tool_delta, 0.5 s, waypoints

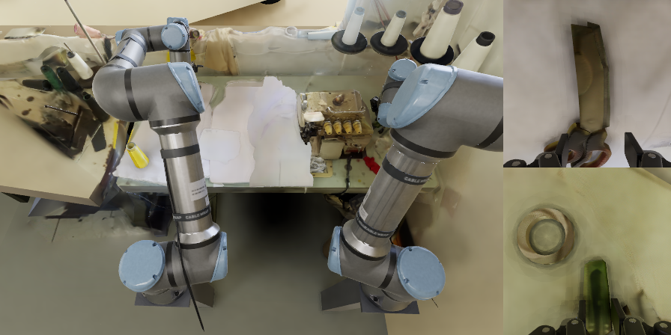R 493 918 711, 18 97 16, 55 3 -84, 27. L -284 893 759, -4 82 -57, 100 0 -7, 55. Camera 939, -2 88 48, 100 2 0

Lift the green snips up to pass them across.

R501510500500500500474 L500500500500500500499
